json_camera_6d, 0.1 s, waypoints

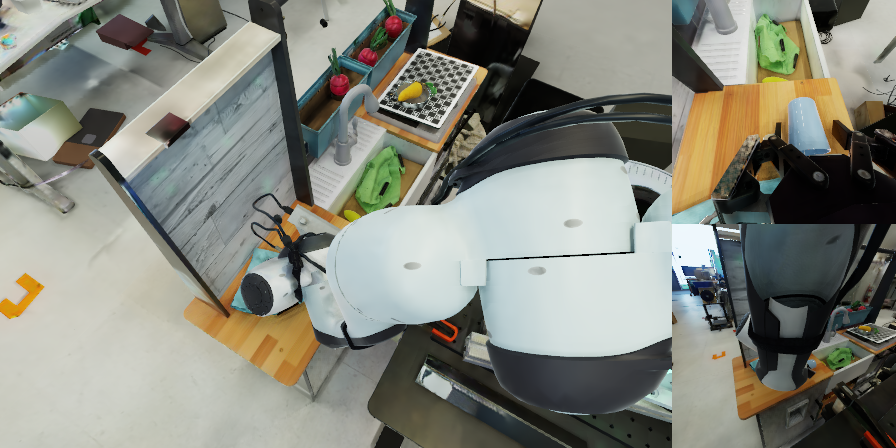R 8 66 929, 38 -13 92, 84 47 -28, 68. Camera 848, 0 -52 -86
{"arm": {"position": [0.008, 0.066, 0.929], "rotation": [0.397, -0.873, -0.285, 0.836, 0.472, -0.281], "gripper": 0.068}}

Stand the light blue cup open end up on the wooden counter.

{"arm": {"position": [0.010, 0.066, 0.924], "rotation": [0.398, -0.875, -0.276, 0.834, 0.471, -0.287], "gripper": 0.067}}
